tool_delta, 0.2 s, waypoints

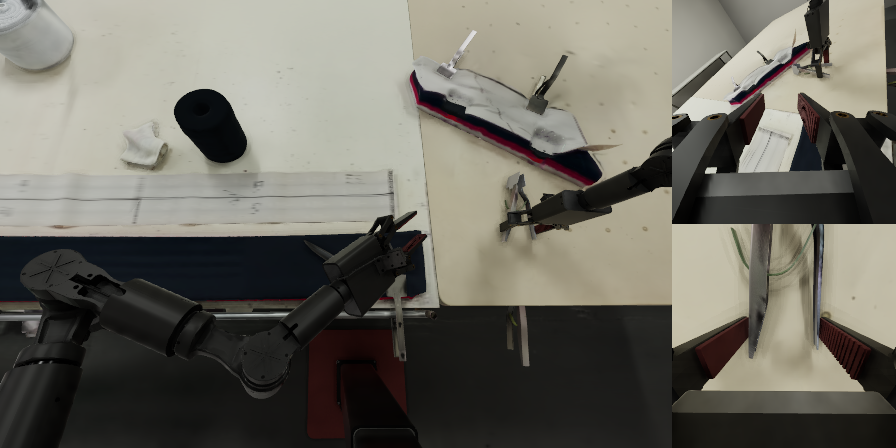R 516 732 205, 0 100 1, 100 0 -9, 81. L 165 529 151, 68 43 59, 43 41 -80, 43. Camera 742, 2 96 29, 100 -2 0

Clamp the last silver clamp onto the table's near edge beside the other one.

R502499482500501501431 L500500500500501500501
